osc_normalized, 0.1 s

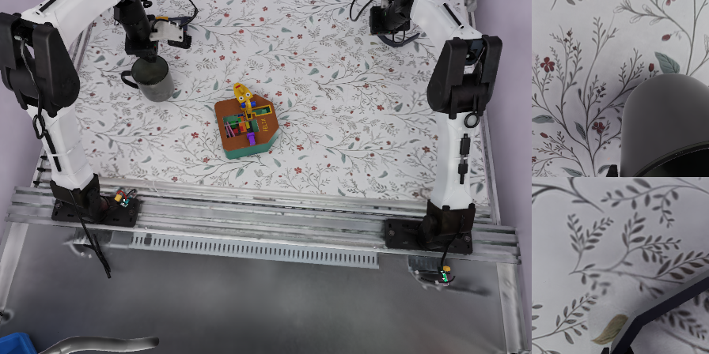R 582 -288 33, 44 8 -89, 16 -99 -1, 7. L 382 307 100, -2 0 -100, -99 -15 2, 6. Camera -154 -21 854, 31 2 -95, 8 -100 1

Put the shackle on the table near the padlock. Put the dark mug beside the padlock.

[-0.034, 0.045, -0.002, -0.003, 0.004, -0.007, 1.00, -0.009, -0.009, 0.002, -0.005, -0.001, 0.054, 1.00]
